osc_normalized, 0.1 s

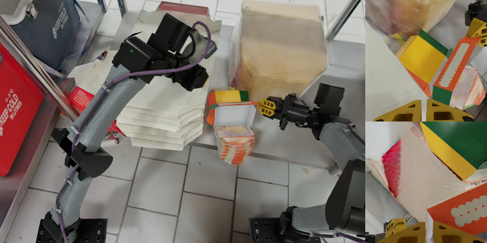R 352 -258 186, 44 86 -25, -68 14 -72, 1. L 379 -73 287, 24 -64 -73, -76 -59 28, 0. Camera -34 -18 875, 43 0 -90, -1 -100 0

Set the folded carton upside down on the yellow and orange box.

[-0.002, 0.000, -0.004, -0.003, -0.055, 0.004, 1.00, 0.000, 0.000, 0.000, 0.000, 0.000, 0.000, 1.00]
